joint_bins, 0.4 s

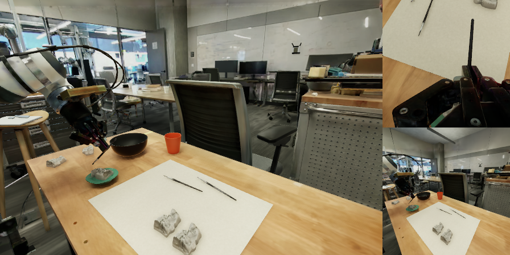R joints 31 11 0 -134 -52 123 -41, 465 121 144, 24 -62 -74, -93 -35 -1, 4. Camera 240 -468 387, 70 64 -31, 67 -74 -2

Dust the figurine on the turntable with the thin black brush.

128 133 128 129 126 130 131 1
